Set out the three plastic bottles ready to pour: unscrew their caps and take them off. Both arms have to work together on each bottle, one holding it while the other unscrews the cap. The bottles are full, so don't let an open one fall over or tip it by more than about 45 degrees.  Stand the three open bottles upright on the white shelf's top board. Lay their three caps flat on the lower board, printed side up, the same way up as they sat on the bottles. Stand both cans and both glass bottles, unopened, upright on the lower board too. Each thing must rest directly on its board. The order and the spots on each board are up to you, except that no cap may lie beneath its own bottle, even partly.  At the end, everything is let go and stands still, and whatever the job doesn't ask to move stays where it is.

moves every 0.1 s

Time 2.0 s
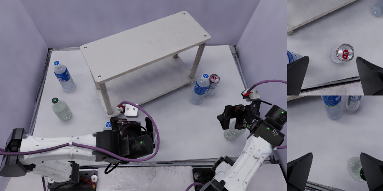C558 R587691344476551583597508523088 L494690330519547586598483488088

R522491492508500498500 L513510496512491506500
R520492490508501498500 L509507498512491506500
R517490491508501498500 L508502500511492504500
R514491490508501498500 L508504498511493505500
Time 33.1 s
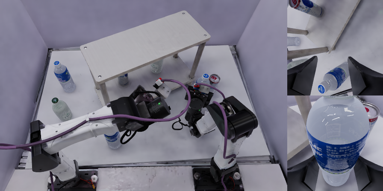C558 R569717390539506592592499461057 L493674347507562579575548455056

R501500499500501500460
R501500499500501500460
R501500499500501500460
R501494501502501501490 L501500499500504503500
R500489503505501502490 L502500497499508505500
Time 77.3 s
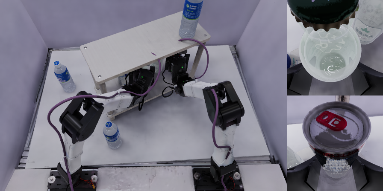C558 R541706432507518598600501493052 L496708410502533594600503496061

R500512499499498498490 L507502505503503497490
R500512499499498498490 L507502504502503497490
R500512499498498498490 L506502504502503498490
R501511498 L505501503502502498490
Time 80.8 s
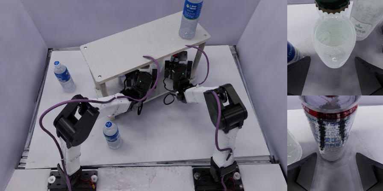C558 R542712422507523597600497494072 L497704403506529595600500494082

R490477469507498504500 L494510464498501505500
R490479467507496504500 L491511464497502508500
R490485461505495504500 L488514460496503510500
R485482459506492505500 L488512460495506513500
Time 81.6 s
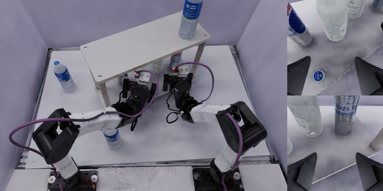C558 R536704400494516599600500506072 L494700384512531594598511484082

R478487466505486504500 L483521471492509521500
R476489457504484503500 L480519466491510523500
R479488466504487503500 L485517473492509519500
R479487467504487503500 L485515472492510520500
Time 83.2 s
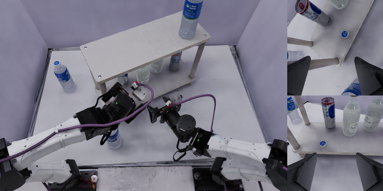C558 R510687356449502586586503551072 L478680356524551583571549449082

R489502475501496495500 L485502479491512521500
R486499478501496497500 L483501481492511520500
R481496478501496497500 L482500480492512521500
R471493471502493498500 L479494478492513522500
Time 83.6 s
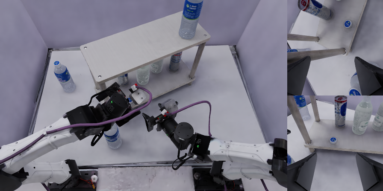C558 R505686347443502582582501557072 L473676351524557579559555442082

R475492477502494498500 L483495482493512518500
R474492480502495499500 L480494482493512519500
R472491480501495499500 L478495482492513520500
R464490474501492500500 L475491481492514522500
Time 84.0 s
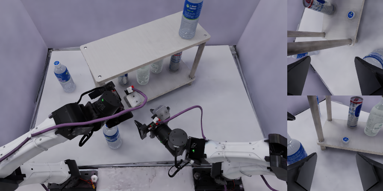C558 R496685339437502578578500563072 L467668346525561575548560436082

R470490479501493501500 L479495485493512519500
R470492480501494500500 L477494485493513520500
R469492481501494501500 L476495485492513520500
R464490479501493501500 L476492486492513520500
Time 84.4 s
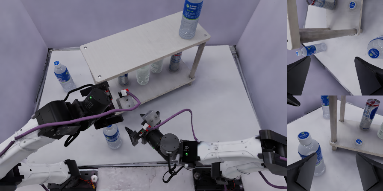C558 R487684333432503573573499568072 L461661342527564572535563431082

R468490481501493501500 L478494488493512518500
R474491485501495502500 L481498489493510517500
R478491487501496502500 L485502491493509515500
R480493488501496501500 L489502493494508513500
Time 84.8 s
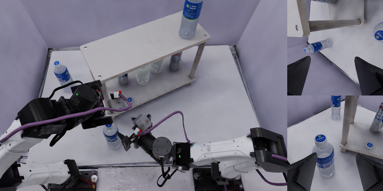C558 R480682329428503569569499572072 L455655340527567569524565428082

R482493490501497501500 L491504495494507512500
R484493491501497501500 L494505496495506511500
R486495492501497501500 L495505497495505510500
R486496492501497501500 L496505498495505509500
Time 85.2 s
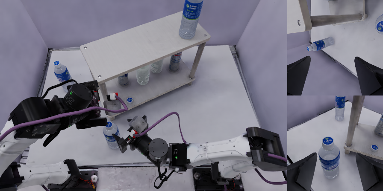C558 R477682327427503568568499573072 L452653339526568568519566427082

R486496492501497501500 L496504498495504508500
R486494492501497501500 L497504498495504508500
R489494493501498502500 L500506498495504508500
R491494495 L502509499495503507500
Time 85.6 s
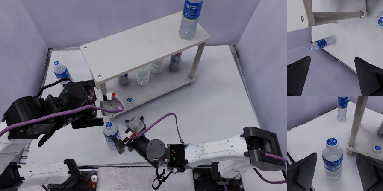C558 R475681326426502567567499574072 L450651338527568568517566427082

R493496496 L503511500495503507500
R494496497 L504512501495502507500
R494496497 L504511501495502507500
R494496497 L504511501495502507500
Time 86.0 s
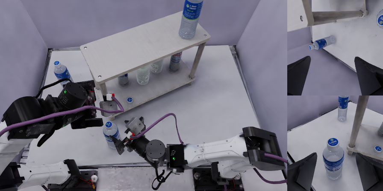C558 R474681325426502567567500574072 L450651337526569567515566426082

R495496497 L503509501495502505500
R496497498 L502507501497501504500
R498497499 L502504501
hold
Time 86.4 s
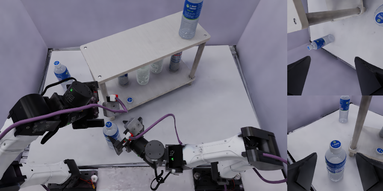C558 R473680325425501566566500575072 L451654338524573564512564424082

hold
hold
hold
hold
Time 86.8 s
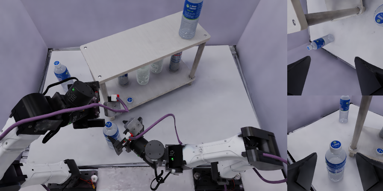C558 R473680325425501566566500575072 L451654338523573564511563424082

R497509502500499502516
R494516503500499504516
R491531505500499504511
R492544507500499503500
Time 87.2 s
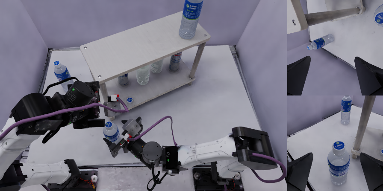C558 R470684325425498566566502575087 L451654338523573564511563424082

R496539506
R497536508501499501500
R496532509
R494539510501498501500
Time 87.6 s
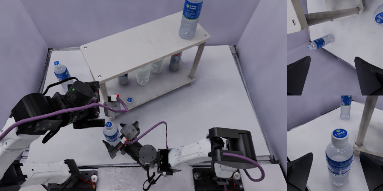C558 R467694327426498567567502574087 L451654338523573564511563424082

R498535507
R499531507500498498500
R499522506
R498524507500498499500
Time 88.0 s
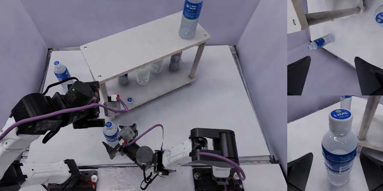C558 R465704329426499567567501574087 L451654338523573564511564424082

R498526507
R499517505
R498511504
R498508504
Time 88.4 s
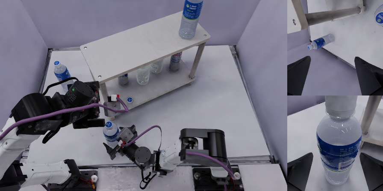C558 R465712331426501567567499574087 L451654338523573564511564424082

R497508505
R497509505
R496507505500498500500
R496506505
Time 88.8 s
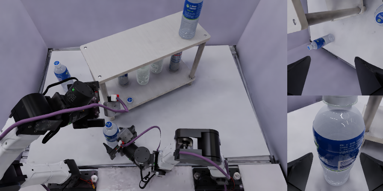C558 R464715331426501567567499574087 L451654338523573565511564424082

R496505504
R497503503
R499502502
R499500502
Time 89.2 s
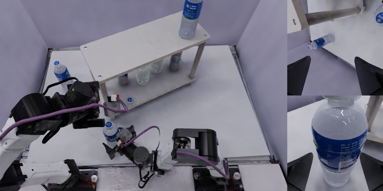C558 R463716332426501567567499574087 L451654338523573565511564424082

R499499502
R500500502
hold
hold
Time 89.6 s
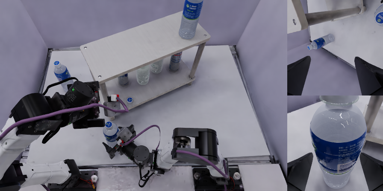C558 R463716333425501566566499575087 L451654338523573565511564424082

hold
hold
R501502500
R501502500
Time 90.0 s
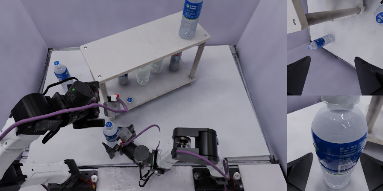C558 R463716332425501566566500575087 L451654338523573565511564424082

R502502501
R502502501
R501502500500501499460 L500500500500500500474
R501502500500501499460 L500500500500500500474
R501502500500500499460 L500500500500500500482
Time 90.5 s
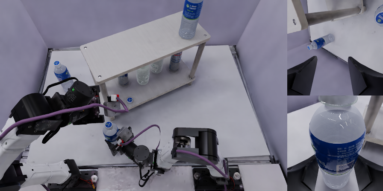C558 R463716333425501566566499575058 L451654338523573565511564424057

R500502499499500500460
R500502499499500500460
R501501499499500500460
R501501499499500500460
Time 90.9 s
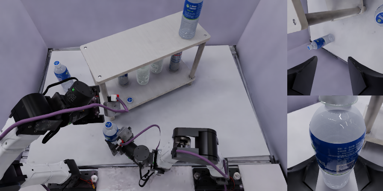C558 R463716333425501566566499575057 L451654338523573564511564424056

R499494500500500502490 L503502498499503502500
R498487500500500505490 L507503497499506504500
R496478500501500508490 L512506495498510507500
R494469500501500512490 L515508494498513510500
R493458501502500514490 L519510493498516513500
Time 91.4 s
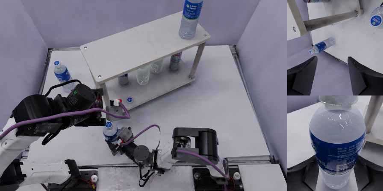C558 R463716333425501566566499575057 L455654336527573562504564423056

R491447501503500516490 L520512492497518515500
R498438501505500514490 L523515491497520518500
R505429501508500511490 L524516489497522519500
R520430502512500507490 L526516487497523518500
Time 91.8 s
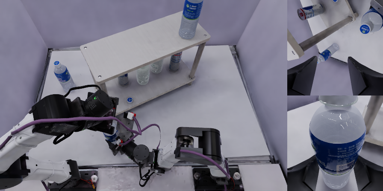C558 R464714333425502566566495575056 L464658334528579555479561424056

R533434502516500505490 L526516487497524518500
R542444504517500503490 L525515486497523517500
R544452507517500501490 L526516485496523517500
R531453506514500504490 L520513488496518514500
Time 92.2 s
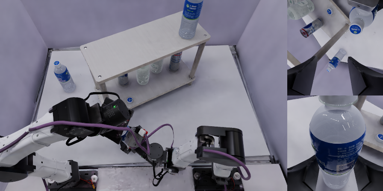C558 R478710333424505565563479575056 L473663330527583548456555430056

R528452505514500506490 L521513487496518514500
R525452503515499507490 L522513486496519514500
R520455502513499508490 L518511487497516512500
R519460505512500508490 L517512488497515512500
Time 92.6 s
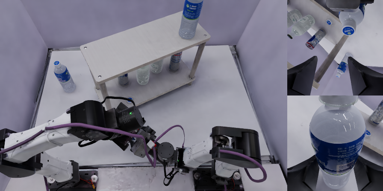C558 R487709334424506564560468573056 L481666327525587543440549437056

R514462506511500510490 L513510490497513511500
R514465505511500510490 L514509490497513510500
R510462504510500512490 L510508492497511509500
R505457504510500515490 L506508493497510508500
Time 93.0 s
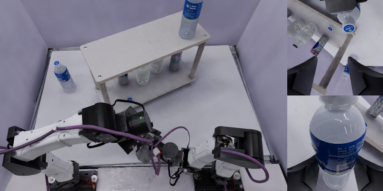C558 R493715334424512564555459573056 L486668325524588540432545442056

R501452504510500517490 L504506494497508507500
R501451505510500518490 L504505494497508507500
R501453505509500518490 L505506493497507507500
R501454505509500518490 L504507493497507507500
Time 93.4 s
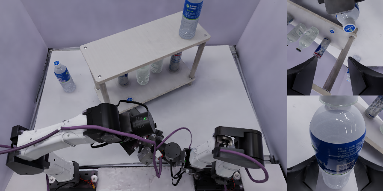C558 R495715335424511564554456572056 L489669324524589539428543445056

R501456505509500517490 L502507493497507507500
R501457505508500516490 L501506494497507507500
R498457505508500516490 L499504495497505506500
R497457504507501517490 L498504496497504506500
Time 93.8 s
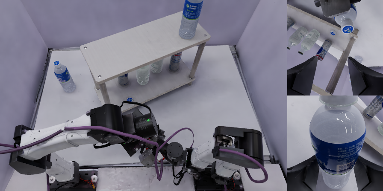C558 R497715335423510563553454571056 L490669323523590537426541447056

R496457503507501517490 L496504496498504505500
R496457503506501517490 L496504496498503505500
R495457503506501517490 L495504496498503505500
R495457503506501517490 L495504496498503505500
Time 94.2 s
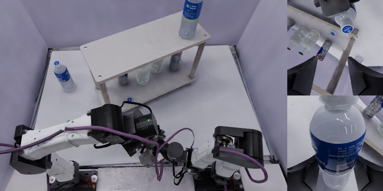C558 R497715335423510563553454571056 L490669323523590537425541448056

R495457503506501517490 L496504497498503505500
R495459503505501517490 L497503498498502504500
R496465503504501515490 L499502499
R497474502503501511490
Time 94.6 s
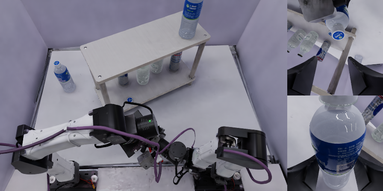C558 R496709335423502564556456570056 L489670322520591535422537449056

R497483502502501508490
R498489502501501505490
R498492501501500503490
R497495501
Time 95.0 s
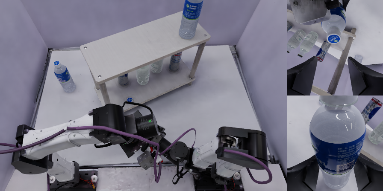C558 R496706336424497564559458568056 L489670322520592535422536449056

R497496500
R497496500
R497496500
R498497500
R499498500
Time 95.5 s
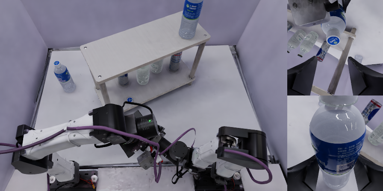C558 R496705336424496565560458568056 L489670322520592535422536449056

hold
L503508502
L506515504500500498500
L506515504
L505518505
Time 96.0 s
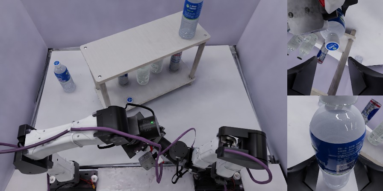C558 R496705336424496565560458568056 L490674323519592535422536449056

L504514506
L503514507
L502512506501500499500
L502510505
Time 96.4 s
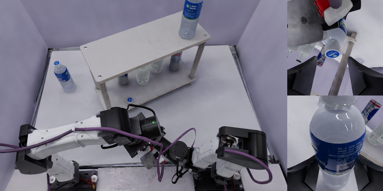C558 R496704336424496565560458568056 L491677324519592535422536449056

L501510505
L500511505
L500511505
L499508504
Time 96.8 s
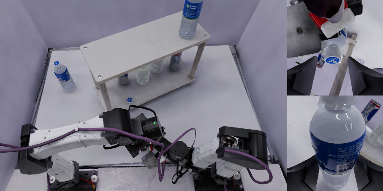C558 R496704336424495565560458568056 L492680325519592535421536449056

L499505503
L498503502
L497502502
L497502502
